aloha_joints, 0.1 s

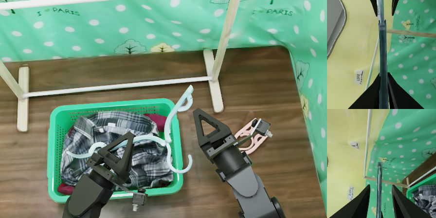R joints 5 4 20 -126 -76 -28 9, 392 -59 375, 92 39 2, 12 -22 -97, 35. L joints -7 -17 -15 110 -65 3 23, 376 91 342, 72 -65 24, 13 -22 -97, 9. Camera 89 59 1156, 39 -5 -92, -14 -99 0
[-0.120, -0.302, -0.261, 1.920, -1.142, 0.052, 0.400, 0.09, 0.080, 0.066, 0.355, -2.199, -1.324, -0.486, 0.159, 0.35]

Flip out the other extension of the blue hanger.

[-0.120, -0.303, -0.261, 1.921, -1.142, 0.052, 0.400, 0.00, 0.063, 0.062, 0.357, -2.187, -1.327, -0.491, 0.164, 0.27]
